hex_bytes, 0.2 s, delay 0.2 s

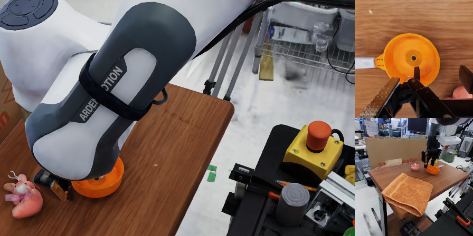R -155 700 485, 1 100 6, -38 6 -93, 57. Camera 755, 0 75 66, 100 0 0

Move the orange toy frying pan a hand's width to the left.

8007FC7D87F77F8802000
